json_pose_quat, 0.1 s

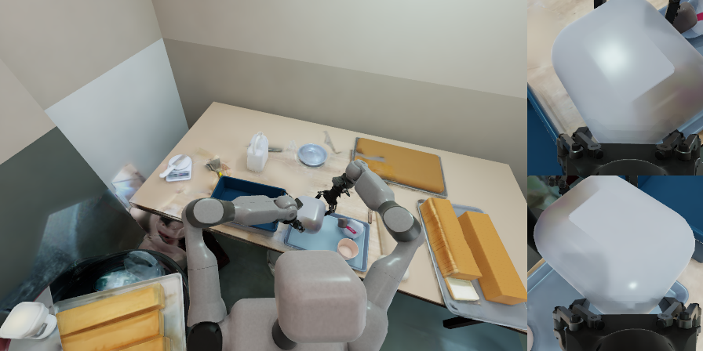R 573 -255 154, -13 41 -90, 93 36 3, 89. L 495 -127 145, 26 -32 -91, -81 -58 -3, 89. Camera -73 71 1213, 64 -3 -77, -2 -100 2
{"right": {"position": [0.573, -0.255, 0.154], "rotation": [0.170, -0.548, -0.808, -0.136], "gripper": 0.089}, "left": {"position": [0.495, -0.127, 0.145], "rotation": [0.082, 0.867, -0.451, 0.195], "gripper": 0.089}}

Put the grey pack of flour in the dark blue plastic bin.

{"right": {"position": [0.568, -0.239, 0.157], "rotation": [0.184, -0.535, -0.812, -0.145]}, "left": {"position": [0.504, -0.138, 0.157], "rotation": [0.087, 0.863, -0.449, 0.214]}}
